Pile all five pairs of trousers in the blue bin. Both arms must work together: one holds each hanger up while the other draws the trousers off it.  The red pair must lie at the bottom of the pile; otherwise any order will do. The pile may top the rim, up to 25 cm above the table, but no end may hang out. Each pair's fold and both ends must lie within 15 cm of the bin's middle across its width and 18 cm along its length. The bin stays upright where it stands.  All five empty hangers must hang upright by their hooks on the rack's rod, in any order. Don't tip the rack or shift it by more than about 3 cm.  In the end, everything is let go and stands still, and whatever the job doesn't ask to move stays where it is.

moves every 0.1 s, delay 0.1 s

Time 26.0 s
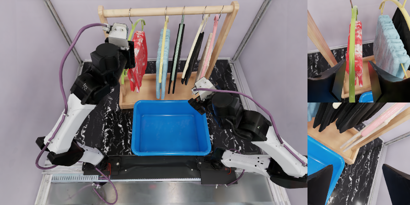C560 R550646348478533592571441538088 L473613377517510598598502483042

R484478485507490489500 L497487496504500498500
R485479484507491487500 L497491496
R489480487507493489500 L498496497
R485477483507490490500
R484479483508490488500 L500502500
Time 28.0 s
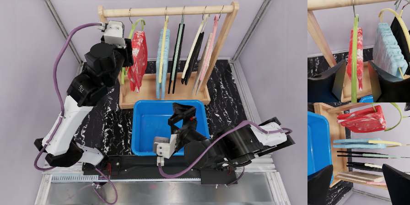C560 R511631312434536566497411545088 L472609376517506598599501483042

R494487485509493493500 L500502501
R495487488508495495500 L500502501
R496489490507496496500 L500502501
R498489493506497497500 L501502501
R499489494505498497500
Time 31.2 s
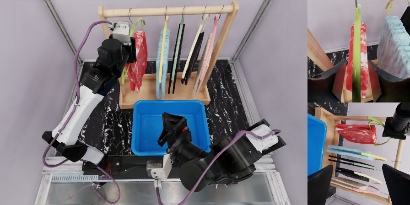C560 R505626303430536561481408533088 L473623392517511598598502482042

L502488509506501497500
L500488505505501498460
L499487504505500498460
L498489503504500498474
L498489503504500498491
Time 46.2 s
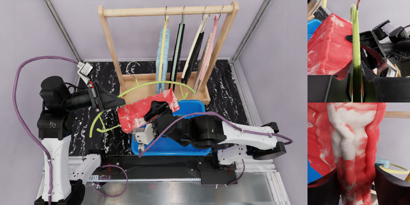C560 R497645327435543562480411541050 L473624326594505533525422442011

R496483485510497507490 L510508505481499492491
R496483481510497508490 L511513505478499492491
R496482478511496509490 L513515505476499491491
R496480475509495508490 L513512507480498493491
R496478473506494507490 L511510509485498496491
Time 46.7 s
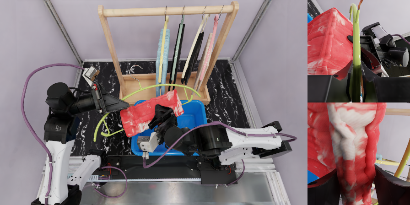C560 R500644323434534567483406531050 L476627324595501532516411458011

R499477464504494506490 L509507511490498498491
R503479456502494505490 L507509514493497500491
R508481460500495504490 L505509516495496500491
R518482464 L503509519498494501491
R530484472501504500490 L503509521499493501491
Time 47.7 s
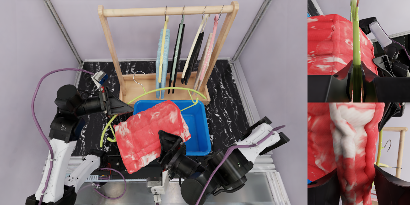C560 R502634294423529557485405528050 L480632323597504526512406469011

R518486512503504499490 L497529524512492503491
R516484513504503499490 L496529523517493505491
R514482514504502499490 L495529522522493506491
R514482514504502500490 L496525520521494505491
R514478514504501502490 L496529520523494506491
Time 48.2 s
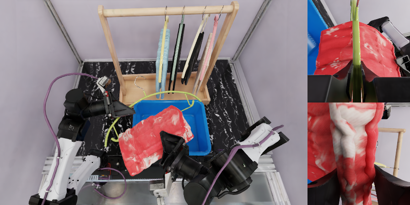C560 R503632294423530556482405525050 L479646326596506528517409462011

R514476512504500503490 L496527519526495507491
R515476512502501504490 L496522518524495507491
R517471508502500506490 L496516517525495508491
R519468506501500506490 L497509517526495508491
R519466506501500507490 L497508517523495507491
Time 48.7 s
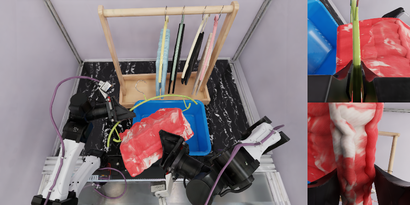C560 R502630294421529554479404520050 L479653328596507527521419445011

R521467504500501507490 L497506516520494506491
R520474502501501505490 L498505515517494506491
R520477502501502504490 L498504514515494505491
R519482505503504502490 L498503513514494505491
R519484507504505501490 L498503512512494505491
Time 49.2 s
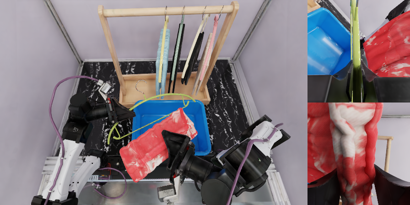C560 R504622290416526548482404521050 L478654329595507529525430434011

R520485508504506501490 L499502511512495505491
R521483510504506502490 L499502510511495505491
R521484513503507503490 L499501510509495504491
R521485516503508504490 L498500510507495503491
R520487517503509503490 L498499509506495502491
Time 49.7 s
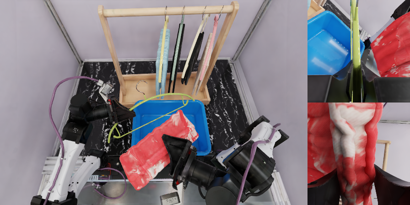C560 R504621287415526545480404519050 L478655329595507530528435429011

R520487517503509504490 L498498509506495502491
R519487517503509504490 L498498509505495502491
R519487517503509504490 L499498508504496502491
R518488517502508503490 L499498506503497501491
R516489516502507503490 L500497503
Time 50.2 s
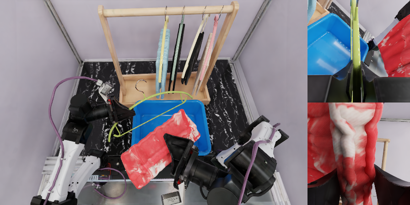C560 R506619288416525547482403519050 L478655331594508534531439427011

R511494512503506501490 L500497501
R507498508503504500490 L500498500
R504500504 L501498499
hold
hold
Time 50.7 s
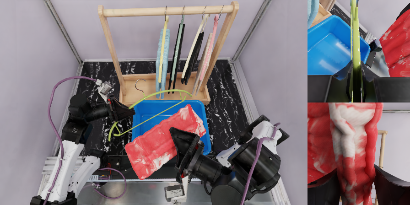C560 R509618292418522553485403517050 L478655332593508535532440427011

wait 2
R498501499
R498502498
R498502498
R498502498
R498502498
R498502498
R498501498 L501495502503503504491
R498501499 L503490504507506508491
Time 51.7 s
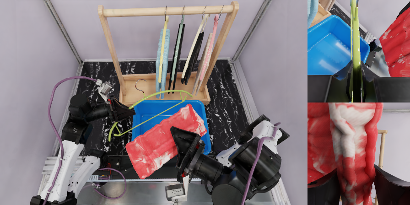C560 R509618292418522553485403517050 L478654331593508535532440427011

R498501499 L499483500512505514491
L494487495513504518491
L486493479510500517491
L480497467508496515491
L477500460506494512491
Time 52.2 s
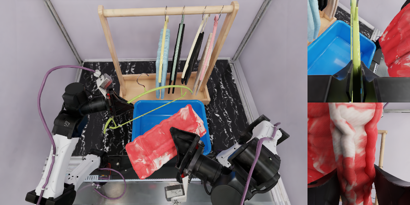C560 R509618292418522553485403517050 L476643330593515535538459417011

L482506469502495509491
L482508470500494508491
L482509470499493507491
L480508466499491506491
L484506472499494505491
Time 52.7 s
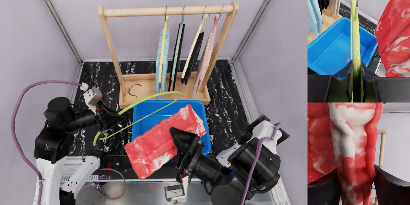C560 R509618291418522553485403517050 L470639316589517543546469417011

L482506470500493504491
L480508472499491505491
L477510467500489505491
L482509473500491504491
R505509508499505500490 L479507474501490505491
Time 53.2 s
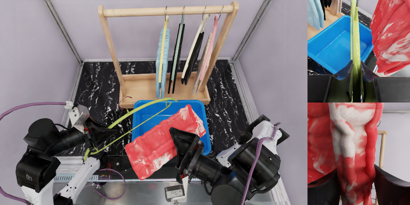C560 R509618291418522552485403518050 L463636302585514550552476418011

R510518516499510499490 L475508477501488506491
R514525522498514499490 L470506476502486506491
R519528530498518500490 L463504479504483506491
R523530535499520500490 L458504484503481505491
R523524534500519501490 L461506494501482505491
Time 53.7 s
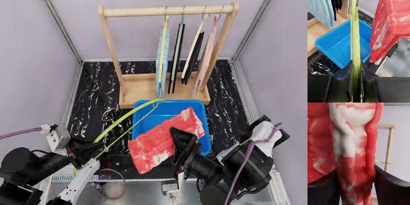C560 R511628296425527560483404523050 L453633291577510563564484425011

R523522536501519502490 L461504510499479505491
R521521536501519503490 L461501522497478505491
R519520534502517503490 L464498527497478504491
R516518532502515504490 L470493538495479504491
R512517530502513505490 L477492548493478504491
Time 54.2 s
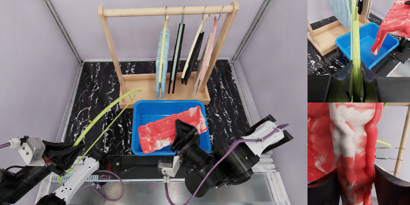C560 R517640309438531572485405527050 L440629292563507577577489438011

R510518530501513505490 L481489552492478503491
R507518531502511504490 L489489555493479503491
R503519531501509503490 L494487555495481502491
R500521531501507502490 L498485554497482501491
R497512521501504502490 L499486540499487500491
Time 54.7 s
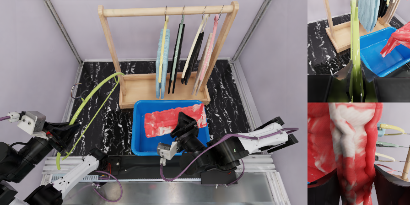C560 R521650322449529581491405529050 L436625309546516587589488456011

R495511521500503502490 L504485540500489499491
R494513525500502503490 L508485540501490499491
R495520533500503502490 L512484545501490499491
R497514527 L511487539501492500491
R493511525500501503490 L514490541500492500491
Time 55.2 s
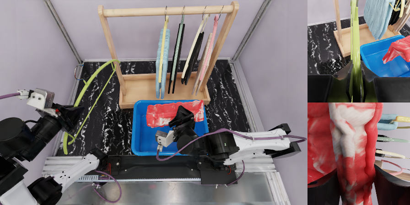C560 R523659334457530585492405529050 L439621323537518591593488465011

R490511526500500504490 L515492541500492500491
R491518533499501504490 L517492543500492499491
R493513526500501503490 L513494536500493499491
R491513523500499504490 L515497539500493500491
R489513523501498506490 L515497541501492500491
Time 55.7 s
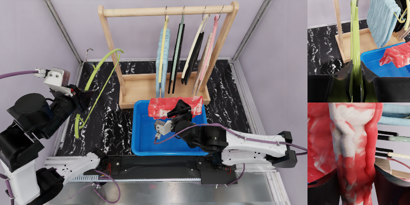C560 R524666344462531587493405530050 L445619335533521592594488469011

R489518527500499505490 L515497543501491500491
R491521526501500504490 L517499548501491500491
R488520520501498505490 L519501550500491500491
R486520515501497506490 L518501549501491500491
R487522510501497506490 L514496549502490499491
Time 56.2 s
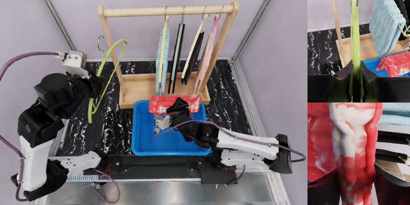C560 R524678353464532587493405532050 L453618350527522594596490475011

R488524507502498506490 L511492549504489498491
R489523504502498506490 L506489543505489497491
R490526503502498506490 L500480542508488496491
R490527503502498507490 L496475543510488495491
R491521499501498507490 L494475546509489496491
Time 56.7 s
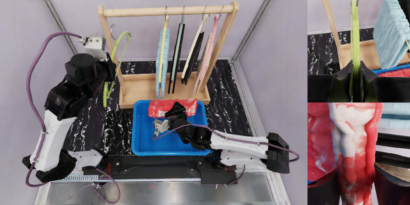C560 R523690354463531588494405531050 L459618367518521596598490483011

R492518495499498504490 L494480548506492497491
R492513481494498502490 L495485544504495498491
R494512469489498501490 L497490539503498499491
R495513456484498500490 L499497529
R497513450480499500490 L499501523
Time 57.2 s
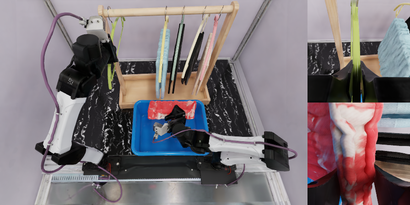C560 R522693348460532586497406533050 L458615384511518598599488491011

R501510464484501500490 L498500515503501500491
R505510471484504500490 L498504514
R509510476484506499490 L498510515
R507513475482505499490 L498517517
R504517474481503500490 L496518516
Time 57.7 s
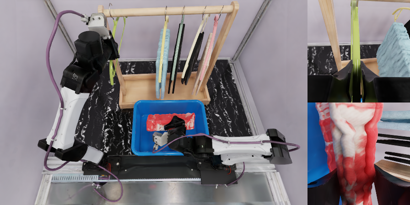C560 R521696335460548578496414551050 L459617389512517598599487490011

R503524477480503500490 L496515512
R503527479479503499490 L495511508503500501491
R500526482479502500490 L494501502504499501491
R499524483480501500490 L492496498504499501491
R499522486480501500490 L492495497503499501491
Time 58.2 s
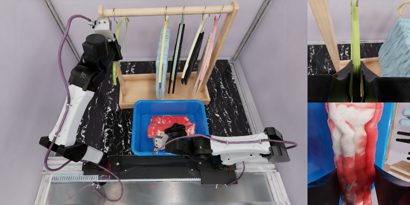C560 R522705328461564566496427568050 L460623393513518598599487490011

R499522488481501500490 L492496497
R499522491482502500490 L492496497
R499523492482501500490 L492497497
R499522491484501499490 L492496497
R500521489486500498490 L494497499
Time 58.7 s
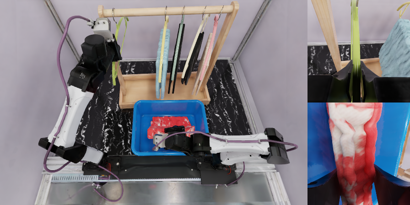C560 R522708329461570560500435576050 L459622392512516598599488490011

R501521485487499497526 L498499500
R501521485487498496526 L501502501
R501521485487498496525 L502504502
R504517489491500496500 L501503501
R506511493494501496500 L501502501
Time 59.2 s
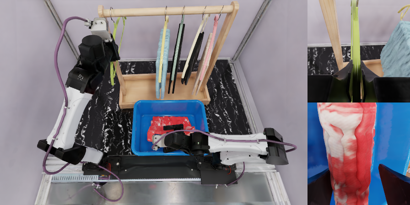C560 R521712326460576552498443582075 L458621392511515598599488490011

R505506497497501497500 L501502501
R504502499 L501502501
R502486495 L501502501
R501471491 L501502501
R499461488 L501502501
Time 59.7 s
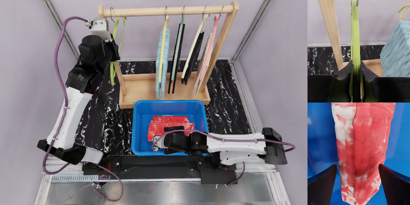C560 R523713324464580548496447585075 L458621392512515598599488490011

R497452484503500502500
R501455484504501501500 L501502501
R505459485505502500500
R506471492505502499500
R507476493506503499500
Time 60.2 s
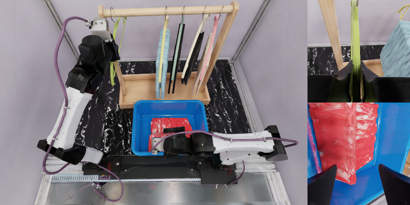C560 R521698316461579547496447585075 L458621392512515598599488490011

R506480494507503499500
R503478493508502499500
R501478495508502501500
R501480498507502501500
R501482499507502501500
